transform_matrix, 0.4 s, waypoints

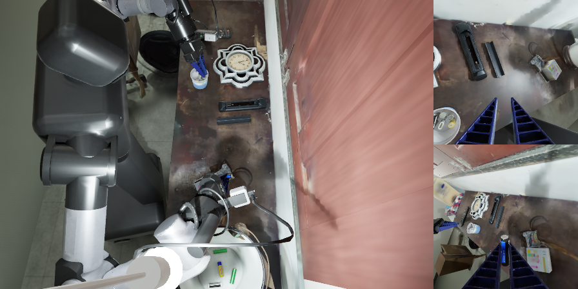R 323 -260 312, 53 62 -58, 21 -76 -61, 13. L 335 187 217, 35 -59 -73, -41 -79 45, 23. Camera 251 -472 1117, 7 37 -93, 98 -19 0
right matrix: 0.822 0.209 0.529 0.323 -0.203 -0.761 0.617 -0.260 0.532 -0.615 -0.583 0.312; gripper: 0.013
left matrix: 0.842 -0.414 0.346 0.335 -0.146 -0.793 -0.592 0.187 0.519 0.448 -0.728 0.217; gripper: 0.023

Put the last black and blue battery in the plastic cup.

right matrix: 0.914 0.138 0.382 0.350 -0.280 -0.469 0.838 -0.140 0.295 -0.872 -0.390 0.325; gripper: 0.000
left matrix: 0.917 -0.263 0.300 0.338 0.106 -0.564 -0.819 0.119 0.384 0.783 -0.489 0.279; gripper: 0.029
